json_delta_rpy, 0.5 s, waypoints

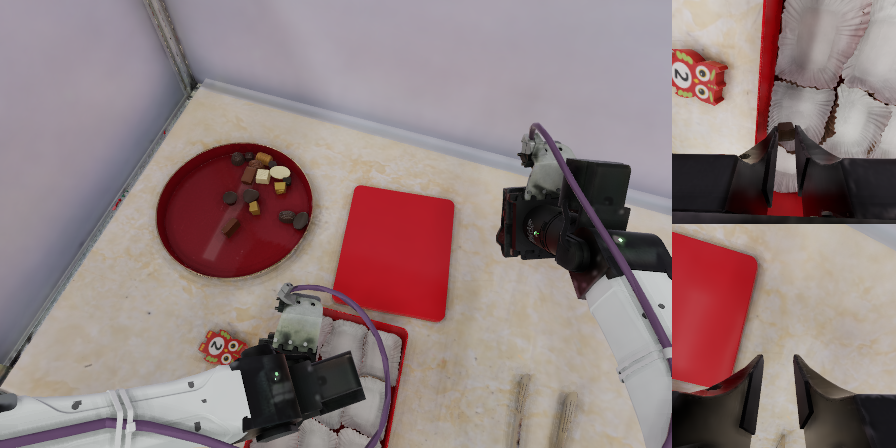R 527 -162 137, 59 26 -76, 40 -92 0, 32. L 211 108 51, 40 21 -89, 21 -97 -13, 17. Camera 152 1 750, 43 15 -89, 33 -94 0

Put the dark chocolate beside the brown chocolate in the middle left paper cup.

{"left": {"position": {"x": 4.1, "y": -4.7, "z": -22.5}, "rotation": {"roll": -0.5, "pitch": -0.1, "yaw": -1.2}, "grip": 0.00}}
